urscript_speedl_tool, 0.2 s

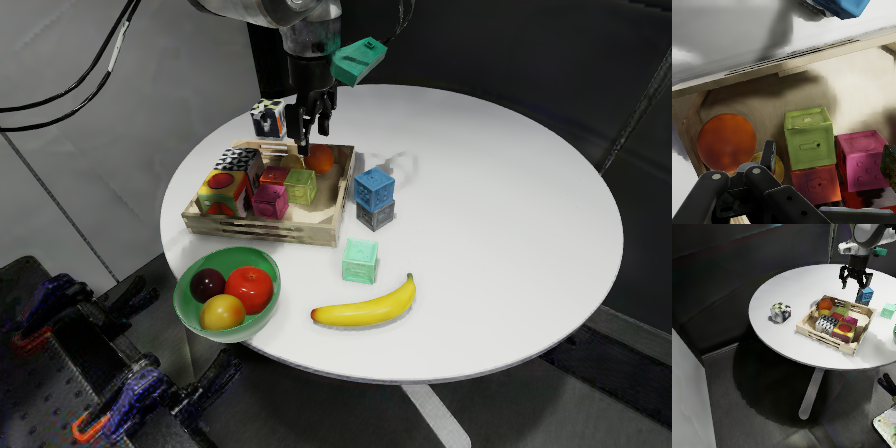R -54 351 586, -5 100 0, -44 -3 -90, 77. Camera 498, -3 69 72, 100 4 0

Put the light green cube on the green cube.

speedl(in_tool([-0.044, -0.006, 0.020, 0.02, 0.00, -0.19]), a=5)
rq_move(34)
